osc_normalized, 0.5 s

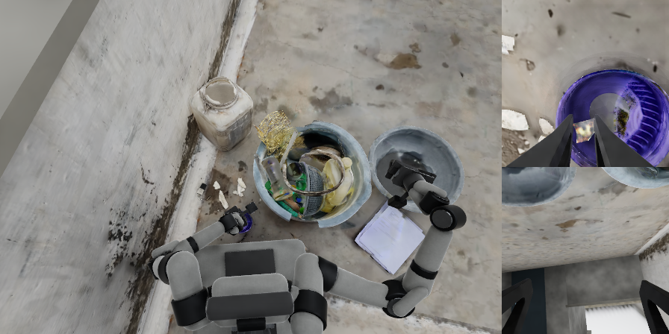R 364 -540 523, 73 -23 -64, 40 91 13, 89. L 328 36 53, 27 -17 -95, -85 -50 -15, 18. Camera 61 -8 1404, 36 -2 -93, -7 -100 -1

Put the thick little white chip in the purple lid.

[0.000, 0.000, 0.000, 0.000, 0.000, 0.000, -0.99, -0.014, -0.016, -0.103, -0.002, 0.001, 0.000, 0.66]
